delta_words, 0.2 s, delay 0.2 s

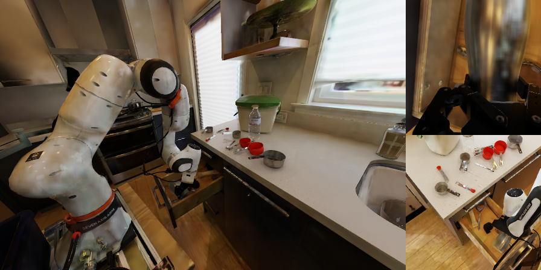R -178 645 563, -32 95 -5, 69 27 68, 71. Camera 379, -4 40 91, 100 9 0

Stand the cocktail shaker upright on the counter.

R right 16 up 95 away 12 tipnear 2 ccw 3 tipright 7 close 40
